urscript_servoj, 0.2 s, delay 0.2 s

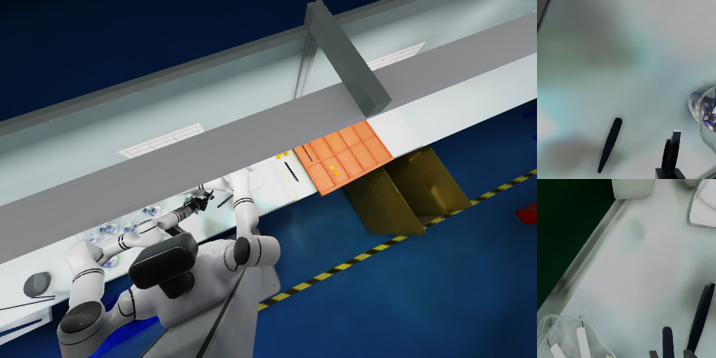R joints 68 106 -120 -76 -120 -99 299, 312 -61 99, 0 0 -100, -82 -58 1, 31. L joints -49 -99 143 110 145 65 -39, 294 -32 95, 31 -44 -84, 82 57 0, 11. Camera 49 -291 1020, 23 -10 -97, -39 -92 0
servoj([1.1905, 1.8430, -2.0985, -1.3278, -2.0897, -1.7240, 5.2240]) # right
rq_move(132) # right
servoj([-0.8624, -1.7219, 2.4907, 1.9267, 2.5306, 1.1365, -0.6762]) # left
rq_move(211) # left

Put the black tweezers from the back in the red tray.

servoj([1.1536, 1.8621, -2.1234, -1.3204, -2.1198, -1.6817, 5.2136]) # right
rq_move(255) # right
servoj([-0.8603, -1.7192, 2.4925, 1.9292, 2.5258, 1.1368, -0.6762]) # left
rq_move(253) # left
